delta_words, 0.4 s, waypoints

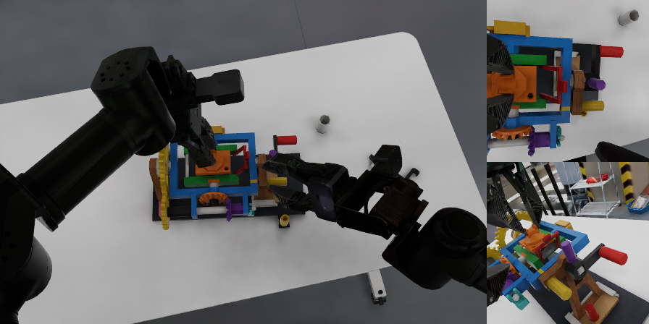R 45 858 306, -71 59 39, 30 75 -59, 44. L -63 905 371, 31 94 -13, 4 -14 -99, 24. Camera 1099, 0 93 37, 100 0 0

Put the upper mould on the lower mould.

R tipaway 0 close 1 L left 1 down 3 tipaway 2 tipleft 1 close 13
